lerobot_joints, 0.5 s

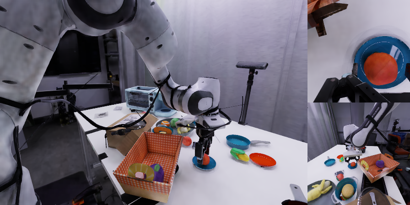R joints -10 30 4 -112 -3 142 70, 612 -64 32, -1 0 -100, 96 29 -1, 76. Camera 117 -400 446, 56 78 -27, 80 -59 -4
{"j1.pos": -10.0, "j2.pos": 30.2, "j3.pos": 4.1, "j4.pos": -112.2, "j5.pos": -3.4, "j6.pos": 142.4, "j7.pos": 69.8, "grip.pos": 86}

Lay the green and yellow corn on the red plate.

{"j1.pos": -8.2, "j2.pos": 27.9, "j3.pos": 2.8, "j4.pos": -108.5, "j5.pos": -5.4, "j6.pos": 137.0, "j7.pos": 73.2, "grip.pos": 85}
